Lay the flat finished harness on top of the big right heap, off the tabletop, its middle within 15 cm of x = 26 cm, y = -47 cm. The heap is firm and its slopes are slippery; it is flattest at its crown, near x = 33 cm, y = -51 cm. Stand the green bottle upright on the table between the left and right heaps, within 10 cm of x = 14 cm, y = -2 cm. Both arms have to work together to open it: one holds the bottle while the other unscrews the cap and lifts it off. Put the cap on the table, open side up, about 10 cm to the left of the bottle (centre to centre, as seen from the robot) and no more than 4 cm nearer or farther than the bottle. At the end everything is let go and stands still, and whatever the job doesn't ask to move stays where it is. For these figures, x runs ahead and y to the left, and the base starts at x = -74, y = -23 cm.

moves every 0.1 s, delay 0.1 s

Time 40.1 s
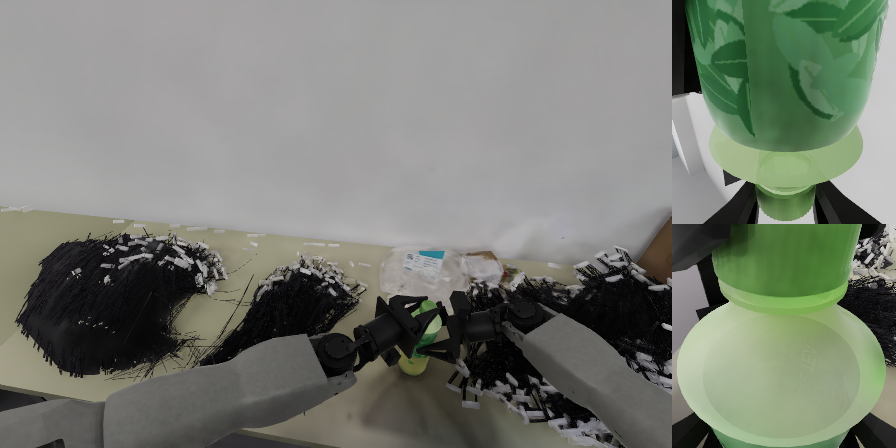C538 R538655348404526502501498600062e628627246 L544630350581499559441499581031e403615271 E500538

R501500497499505501490 L501500499499482500490
R502500497498505500490 L502498499499482499490
R501500496499504500490 L502499498499481498490
R501500496499504500490 L502499498499481498490e518504509
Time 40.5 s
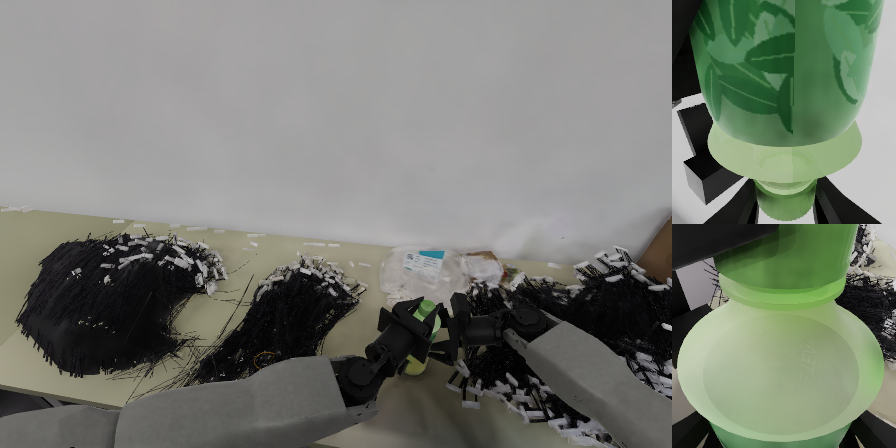C538 R538655348404526509509498600062e629627243 L543629350562499578422498562031e407618273 E500538

R501500497499504501490 L502499498499482499490e520500515
R502499498498505501490 L503497499499483499490
R501499498499505501490 L502496500499482499490
R501500497499505500490 L502500497498481499490e529504513
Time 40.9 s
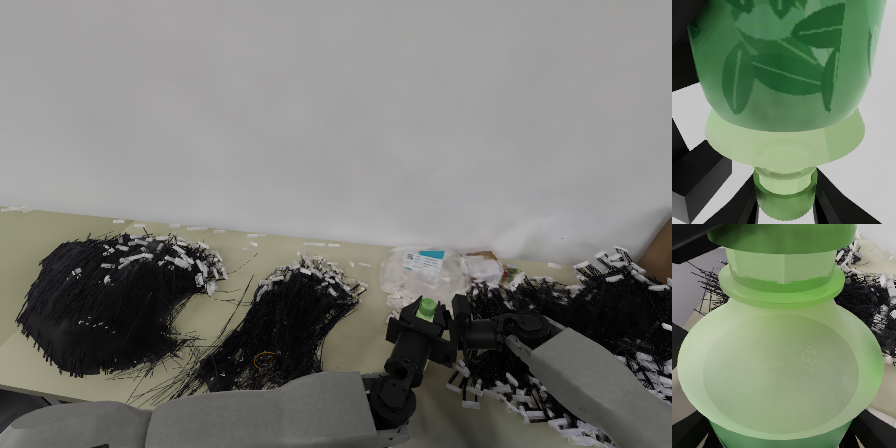C538 R538655348405526515516498599062e630628240 L543628351543498590410499543031e414619276 E500538

R501500497499505500490 L502501497498481499490e530498518
R502500498499504501490 L504497499499482499490
R502499499 L504496500500482499490
R501499498 L504496497499489499490e521496513
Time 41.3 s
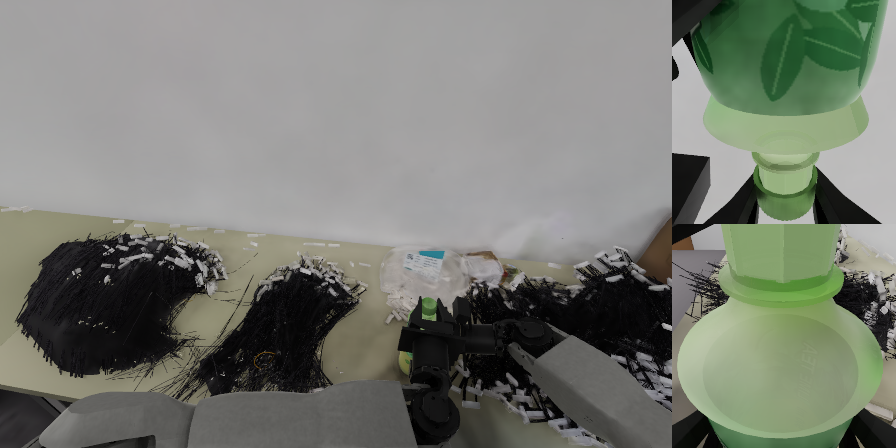C538 R538655348406526521522499598062e631628237 L542626350517498599401499517031e425621280 E500538

R500499498 L503497497498497499490e507486515
R500499498 L504497499
L499495500
L496498499
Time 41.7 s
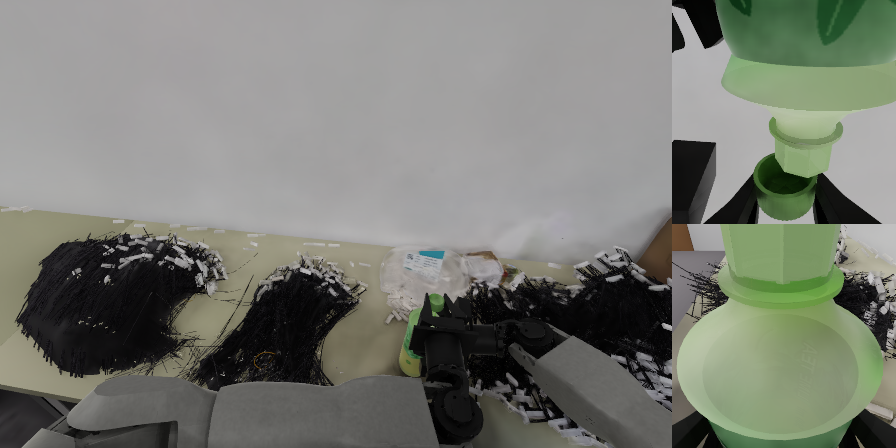C538 R538655348406525521521499598062e631628237 L544623350512498599401500512031e430618284 E500538

L496496500e499492507
L495495501e499490508
L496492503
L495493503
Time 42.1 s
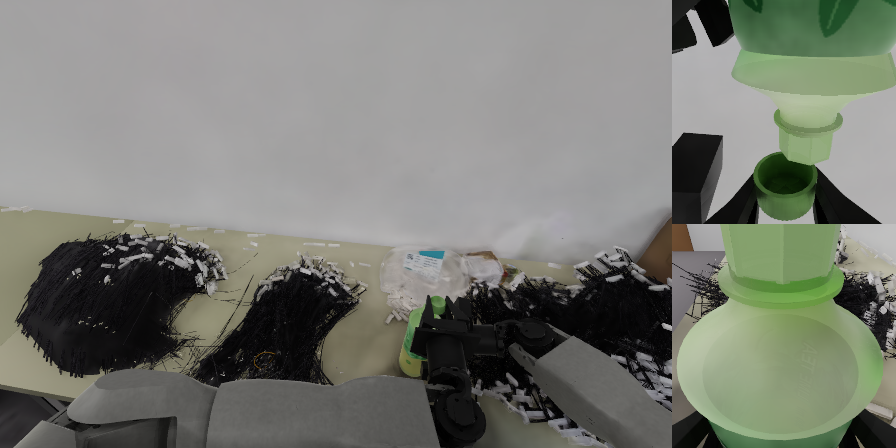C538 R538655348406525521522499598062e631628237 L545622349513499599401500513031e430617286 E500538

L495499501
L495502501
L495502501
L495502501
L495502501
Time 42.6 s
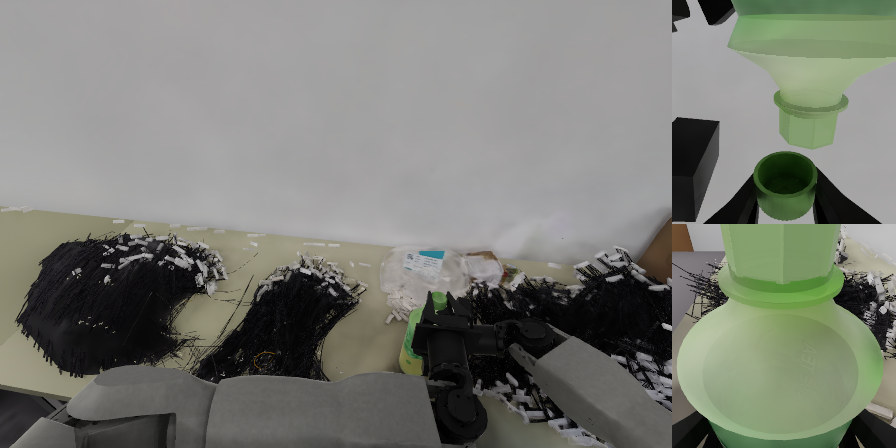C538 R538655348406525521522499598062e631628237 L545621349512499599401500512031e430616286 E500538

L496502501
L498501501
hold
hold
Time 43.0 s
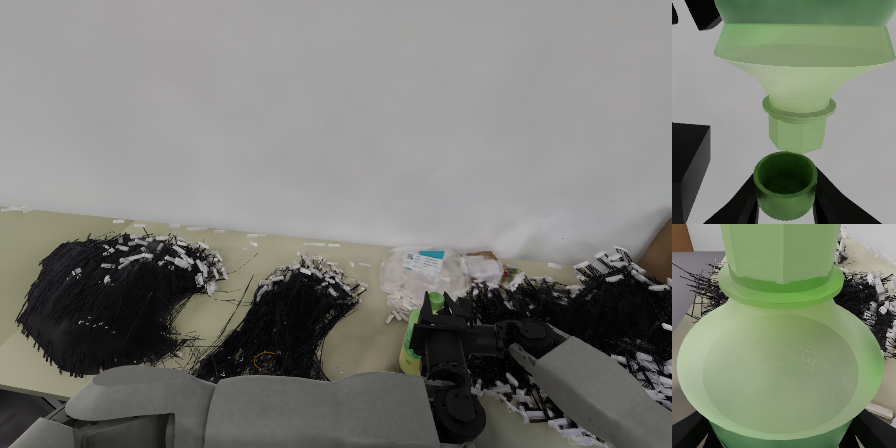C538 R538655348406525521522499598062e631628237 L544622349511500599401500511031e428616285 E500538

hold
L479498495497503483490
L457497491495506466490
L443505491493506459490e435507459
L440519492491506457490e436510450
R500500500500500500529 L452522493488503456490e454518448
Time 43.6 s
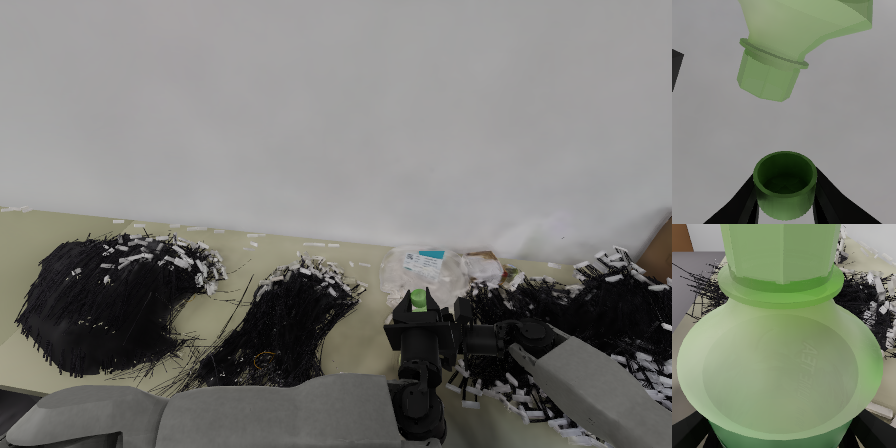C538 R538655348406525521522499598062e631628237 L533619348519499598410540518031e416618278 E500538

R500500501500500500529 L463522495486500456490e473526447
R500499501500500500525 L474526497484499456490e488533446
R499498501500500500506 L481530496483499454490e498539440
R515491498 L480535497482498451490e505545428
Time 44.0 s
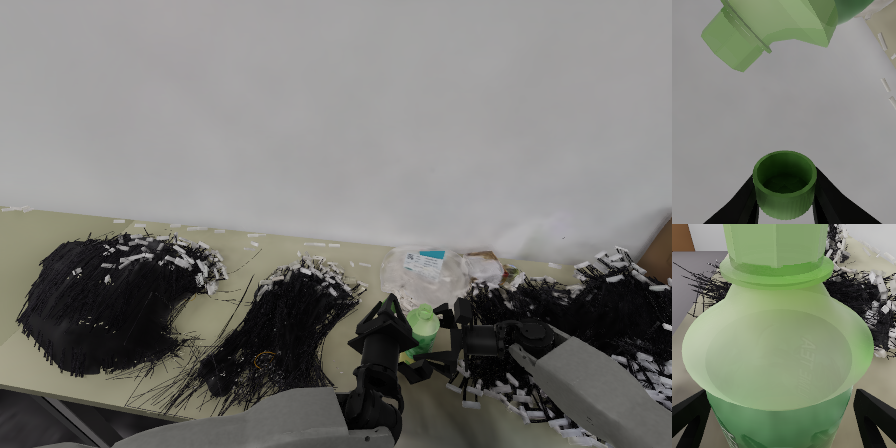C538 R538655348406526521521500598089e633627236 L521626348524505597444583509031e406626260 E500538

R532484495 L478538499480498446490e515552415
R542480489501502499500 L477541500478497441490e527557403
R542481485501504498500 L476545500476497434490e539559394
R529486476499507498500 L478551501474494427490e554560389
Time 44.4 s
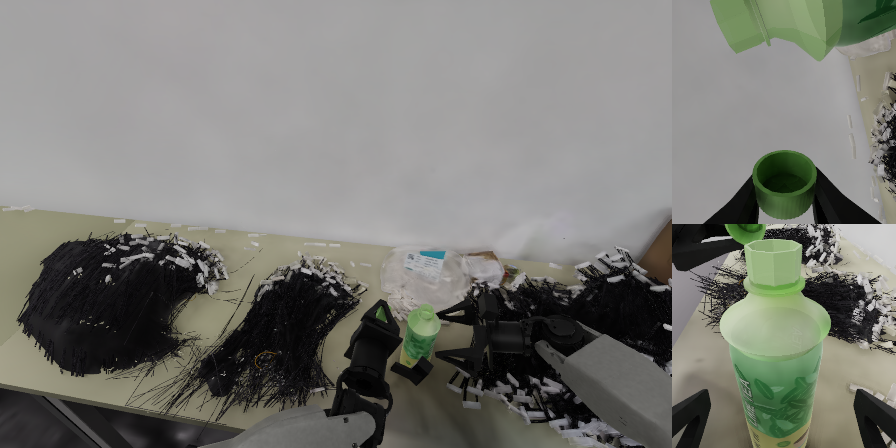C538 R550648345406526523523499597089e639623232 L519631349527510596470595499031e407635248 E500538

R516493476498508498500 L477545500477492436490e550551402
R511495472498508498500 L475550502474489431490e561549400
R510493475499509499500 L476543501478489441490e553540415
R512492474498508499500e518481467 L478548502476485440490e564538418
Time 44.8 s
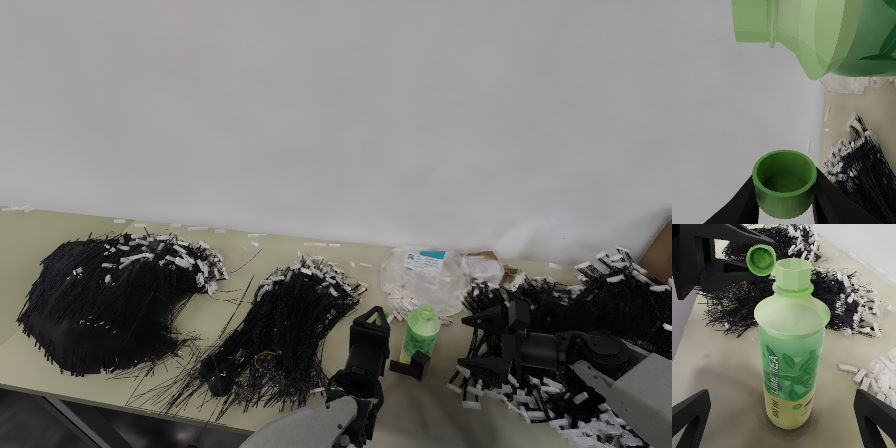C538 R558642336411527536537499593089e650613218 L518638350532515594510598481031e417645231 E500538

R513493475498508498500e518478469 L481542500480486450490e557530432
R512494476498509498500 L488545500478484451490e566526438
R509495473498508498500 L494537498482487463490e555519453
R507498479498505498500 L499525496489492477490e537511470
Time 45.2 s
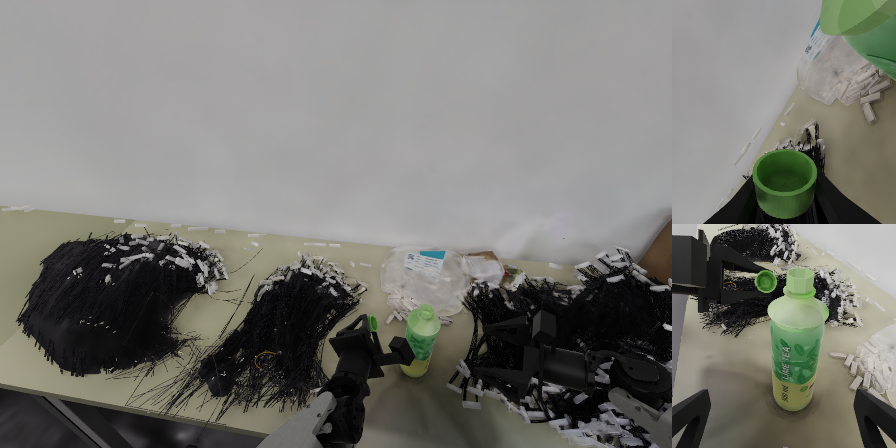C538 R563638329417530547549499587089e656606209 L512649352527521594557575467031e431653216 E500538

R503500488 L507522497490494479490
R500501496 L507516499492496484490
L505516504490493480490
R500498501 L509513500492496484490
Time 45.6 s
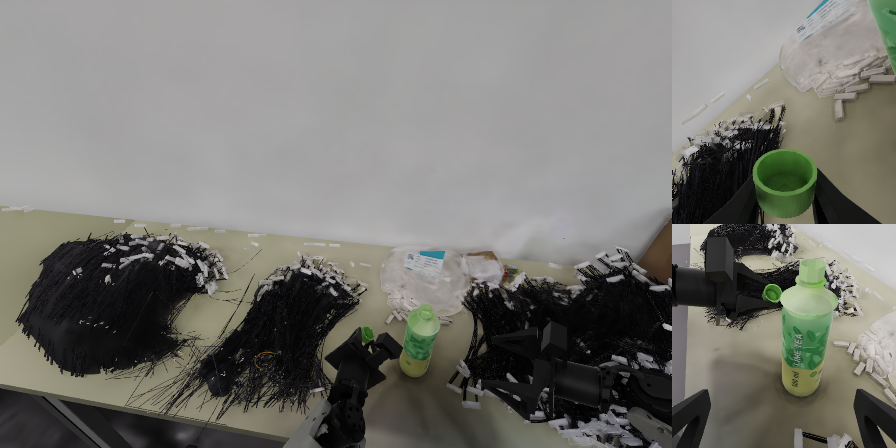C538 R564638325418532547550499587089e659601205 L513657352527526593576553463031e445656208 E500538

R500498501 L509517501489494480490
L509515499491495484490
L507523502488492478490
L511528502487492474490
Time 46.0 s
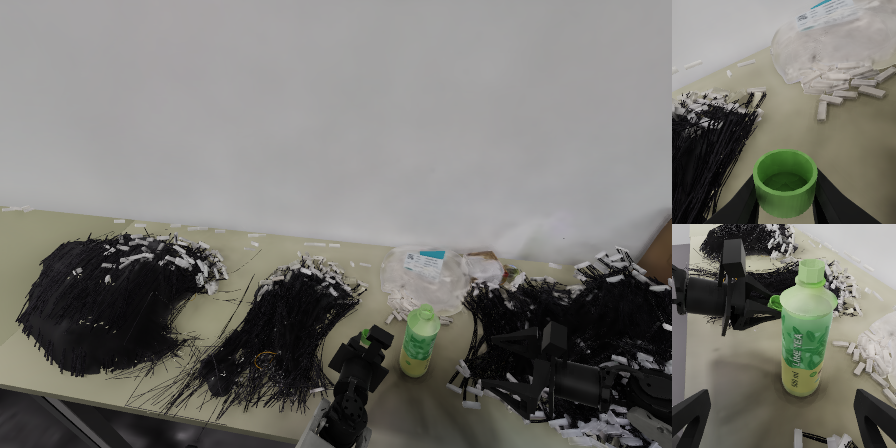C538 R564638325418532547550499587089e659601205 L514663353526532591588530464031e456656205 E500538

L512533503486492472490
L511535500491496485490
L508532500497499496490e497500504
L502524501e484502507
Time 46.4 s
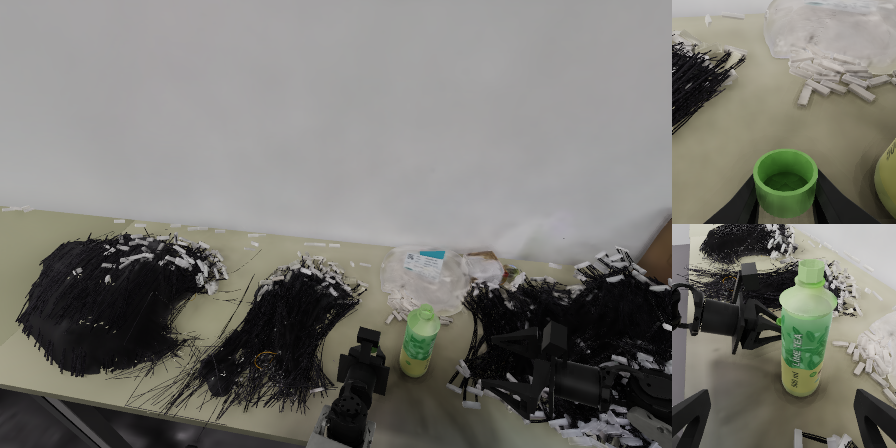C538 R564638325418532547550499587089e659601205 L518675354529537588595499469031e469656202 E500538

L496519501
L493505504
L498501502
hold
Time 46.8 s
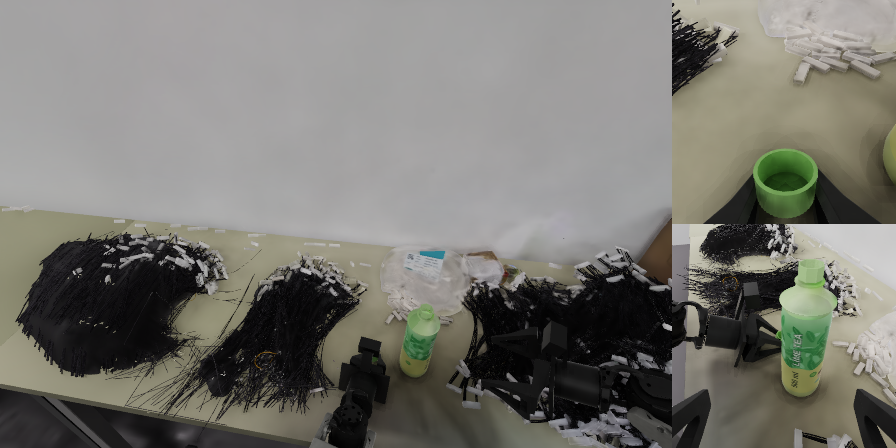C538 R564638325418532547550499587089e659601205 L519681353529537588595499469031e466656203 E500538

hold
L500501501500500500522
L500500501500500500522
L500500500500500500520
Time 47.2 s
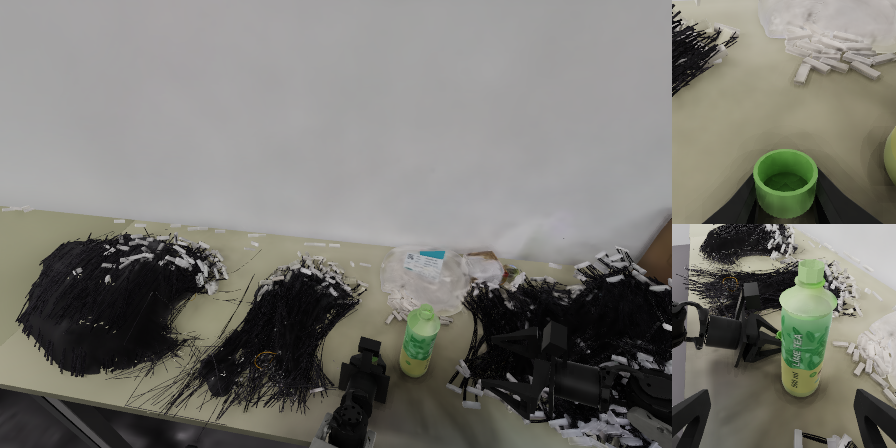C538 R564638325418531548550499587089e659601205 L519681354530537588595499468046e466656203 E500538

L499500500500500500505
hold
hold
hold
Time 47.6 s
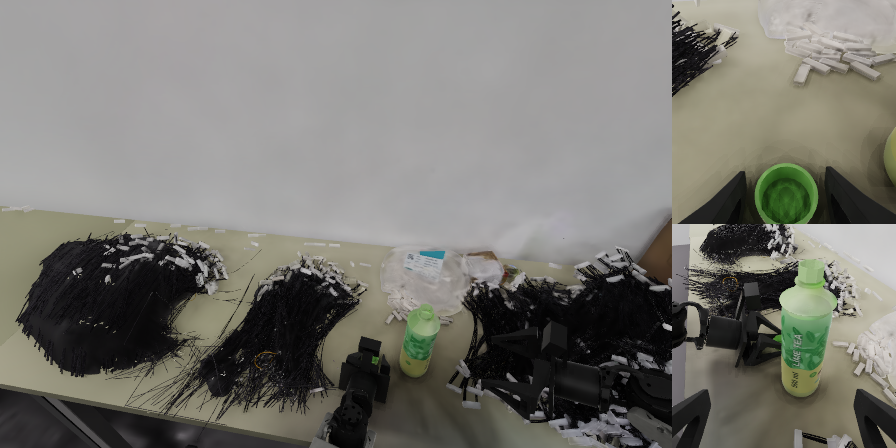C538 R564638325418531548550499587089e659601205 L519681354530537588595499469048e466656203 E500538

L497493491
L494486483
L492481477
L491483475
L488477472e480498476
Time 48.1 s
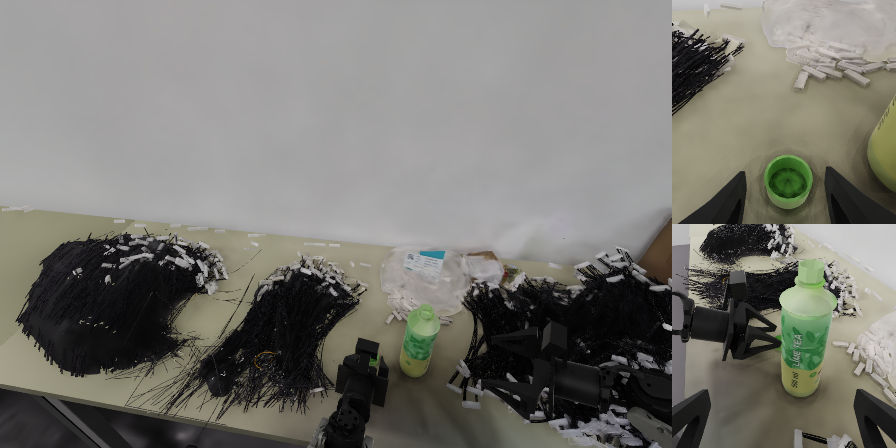C538 R564638325418531548550499587089e659601205 L516675348529537588595499469048e463656198 E500538

L485469470e478497474
L483465469
L484467468
L490481480
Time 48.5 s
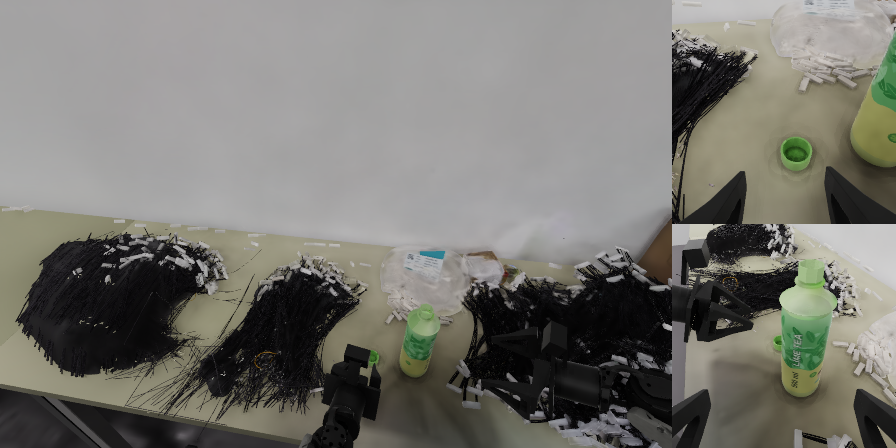C538 R564638325418531548550499587089e659601205 L509661336529537588595500469048e457655188 E500538

L496494492
L501502498
hold
L501498500
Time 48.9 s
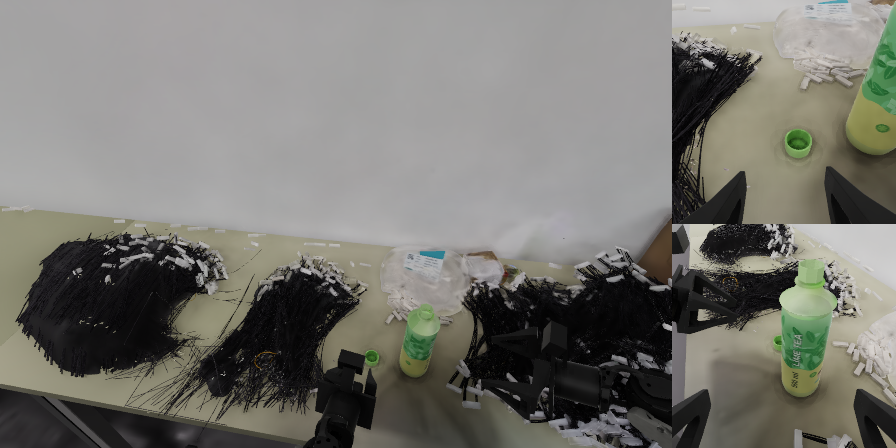C538 R564638325418531548550499587089e659601205 L508660334529537588595500469048e455654184 E500538

L502498500
hold
hold
hold
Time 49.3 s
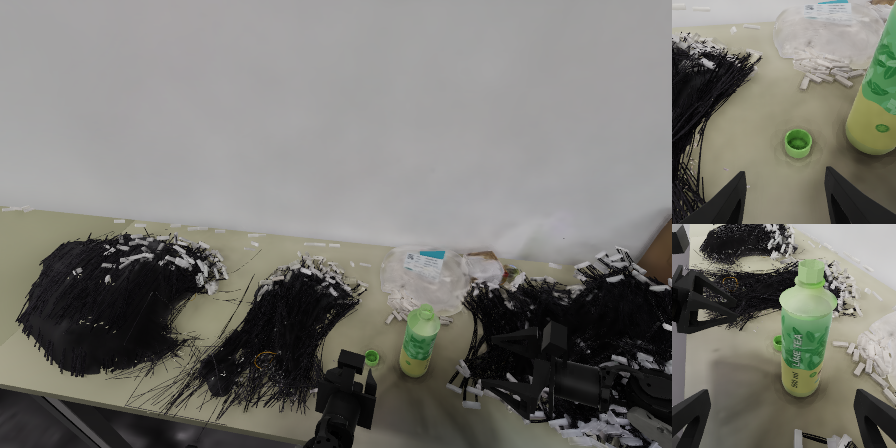C538 R564638325418531548550499587089e659601205 L508660334529537588595500469048e455654184 E500538

hold
hold
hold
hold
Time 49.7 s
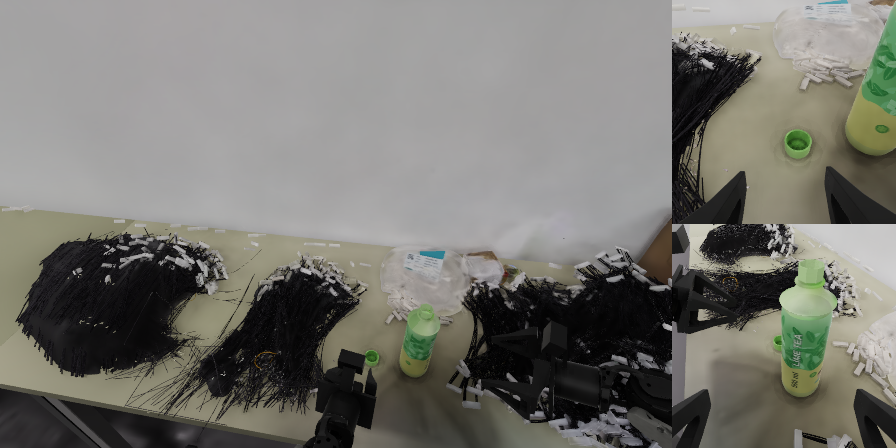C538 R564638325418531548550499587089e659601205 L508660334529537588595500469048e455654185 E500538

hold
hold
hold
hold
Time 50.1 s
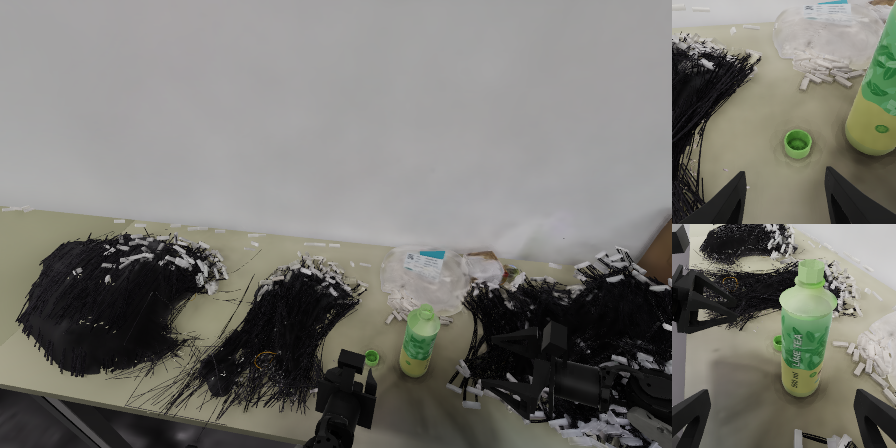C538 R564638325418531548550499587089e659601205 L508660334529537588595500469048e455654185 E500538

done
